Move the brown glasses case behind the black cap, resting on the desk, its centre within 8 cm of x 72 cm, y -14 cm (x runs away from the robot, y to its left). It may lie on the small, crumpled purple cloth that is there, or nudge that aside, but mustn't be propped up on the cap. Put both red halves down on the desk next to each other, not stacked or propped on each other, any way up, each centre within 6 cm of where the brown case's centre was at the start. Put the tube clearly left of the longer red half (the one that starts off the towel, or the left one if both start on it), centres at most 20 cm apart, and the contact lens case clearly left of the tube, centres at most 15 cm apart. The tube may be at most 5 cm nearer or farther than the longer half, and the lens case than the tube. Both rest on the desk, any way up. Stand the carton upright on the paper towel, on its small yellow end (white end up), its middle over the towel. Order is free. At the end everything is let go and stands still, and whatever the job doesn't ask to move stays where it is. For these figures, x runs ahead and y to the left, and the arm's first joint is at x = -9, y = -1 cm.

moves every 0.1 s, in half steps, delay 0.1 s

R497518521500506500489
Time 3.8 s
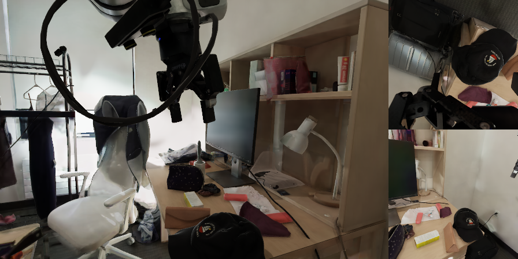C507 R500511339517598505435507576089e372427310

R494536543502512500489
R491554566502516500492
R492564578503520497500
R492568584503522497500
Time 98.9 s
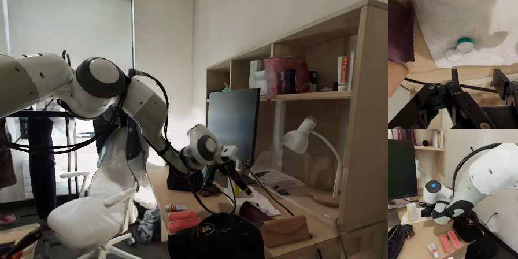C507 R558589446566575504496499600049e431492384

R540522505502508501500
R533520502502508501500
R531520501502508501500
R528518497500508502500
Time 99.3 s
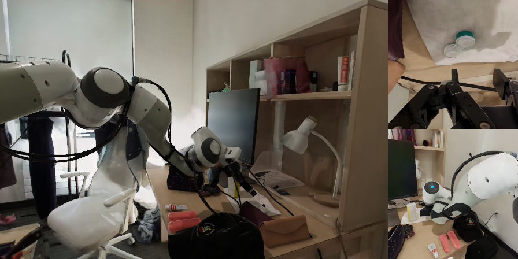C507 R563590446568574503497498600049e434498383

R528518497500506502500
R528518495501506504500
R524518496503506503500
R519516493503506503500
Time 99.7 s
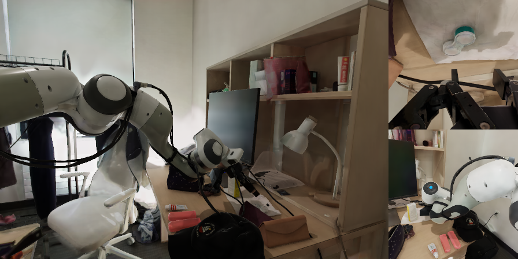C507 R566591447569573502498499600049e435502382

R513516495501506506500
R507514494501506506500
R504512493501506506500
R504512493501506506500
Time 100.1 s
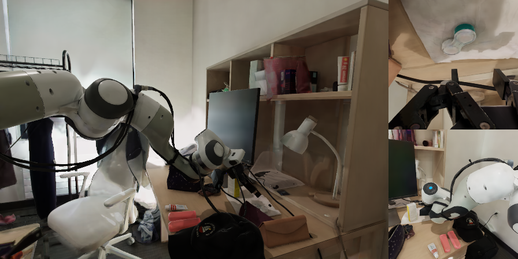C507 R568592447569572502499498600049e436504382

R504512491501506506500
R504510493
R503508495
R501504498
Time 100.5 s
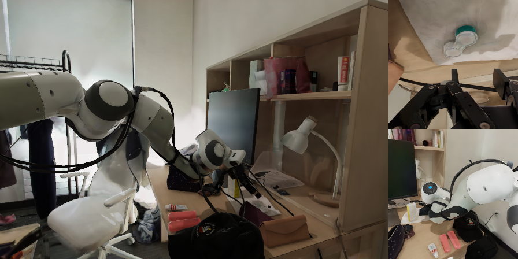C507 R568593446568573501502497600049e437505381

hold
hold
hold
hold
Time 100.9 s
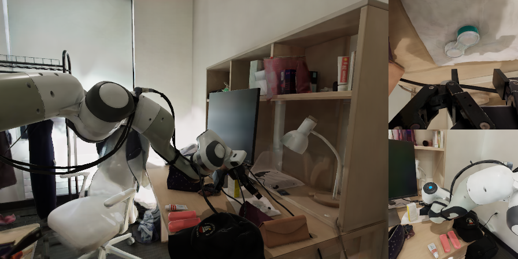C507 R569593446568574501501498600049e437506381

hold
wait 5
R492512494496496507500
R487526489493492514500
R487536489495494514500
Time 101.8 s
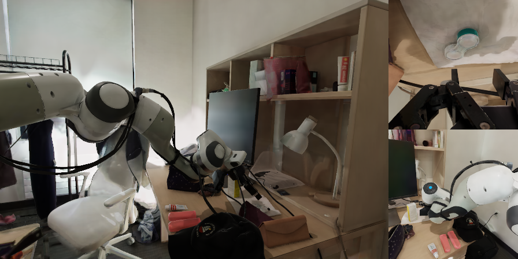C507 R568594446567574501501498600049e437506381

R491538490496496509500
R497538495
R498540499
R499534502
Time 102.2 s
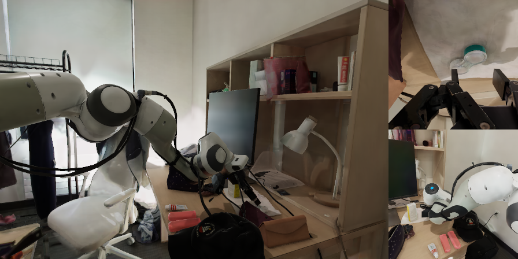C507 R566600444562578501498501600049e439508379

R505534505
R512528505
R515526504
R515522504
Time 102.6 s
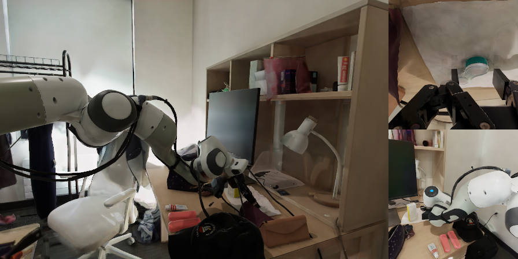C507 R566604444562579500498501600049e439511379

R512520505
R508516506
R502510508
R496506507
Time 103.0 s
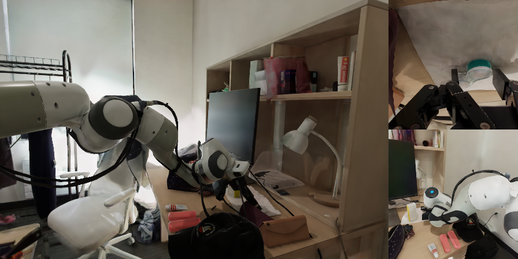C507 R568605444562579500498501600049e440515377

R493500506
R489498505
R489498505501500498460
R491498504501500498460
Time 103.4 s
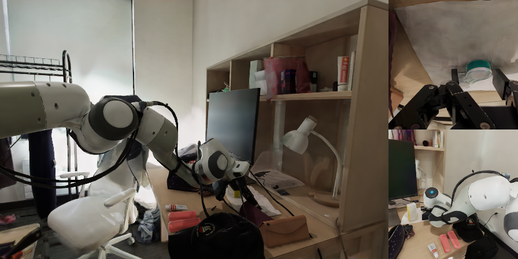C507 R568606444562579500498501600048e440515377

R490498502501500498460
R492498500501500498464
R494498499501500498470
R494498499501500498470
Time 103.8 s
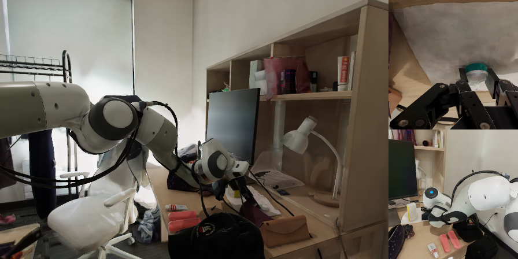C507 R567606445562578501498501600030e440515377

R493498498500500498470
R495498495
R496498493
R498500492
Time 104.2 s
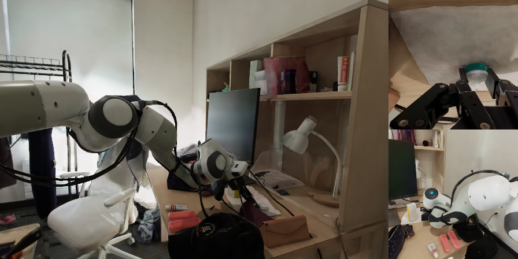C507 R566605445563578502497501600030e440514378

R501500494
hold
hold
hold
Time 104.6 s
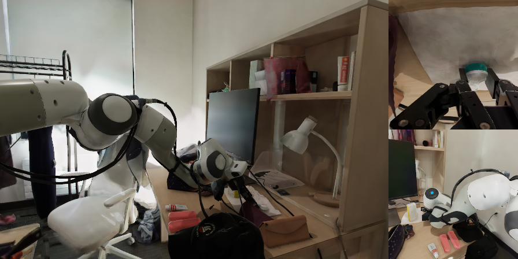C507 R566605444563578501498501600030e439513379

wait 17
R500474502500498500490
R500446502500494500490
R482412502500490502490
R459386500499484502490
R423410496495484505490
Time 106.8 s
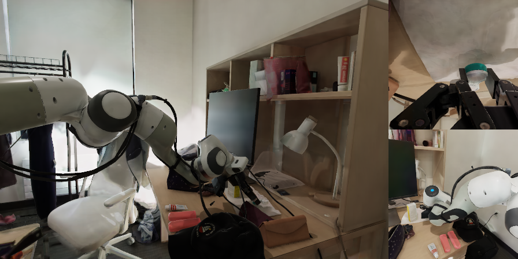C507 R568598447565576504495499600030e439509379

R390442496494486508490
R365476496492486510490
R358496491492486510490
R362498482494488508490
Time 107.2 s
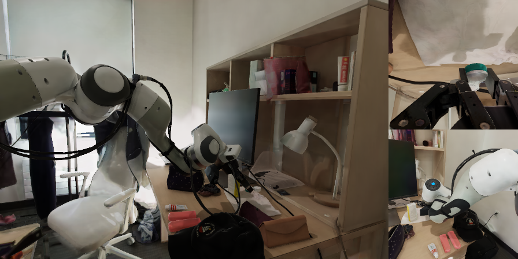C507 R558589451564576509488498599030e433494383

R369494476495490505490
R374488473495492503490
R376486475495492503490
R377484477497492505490
